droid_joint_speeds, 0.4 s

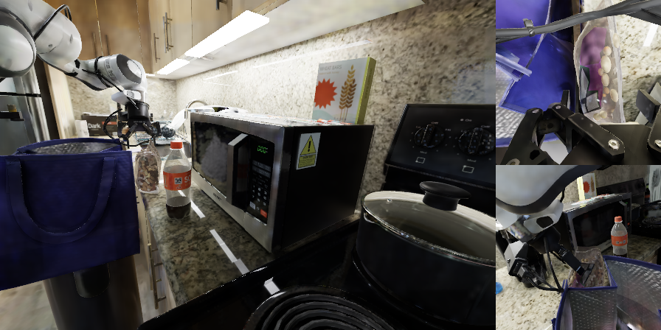R joints 30 49 12 -51 -24 77 148, 583 333 146, -14 -44 -89, 95 -31 0, 84. Camera 311 -464 316, 71 65 -28, 69 -73 5

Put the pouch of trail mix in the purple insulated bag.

[0.06, 0.15, -0.08, 0.08, -0.06, -0.07, 0.00, 0.05]
